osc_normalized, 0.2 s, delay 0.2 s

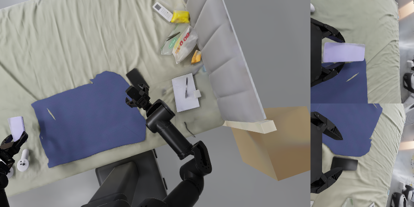R 495 -271 121, 57 30 -76, 47 -88 1, 94. L 468 440 105, 61 -3 -79, -6 -100 -1, 74. Camera 331 -357 1195, 5 -1 -100, -32 -95 0

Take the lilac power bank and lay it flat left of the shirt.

[0.057, -0.078, -0.109, 0.000, 0.002, -0.091, -1.00, 0.023, 0.068, -0.211, -0.009, -0.007, 0.067, 0.31]
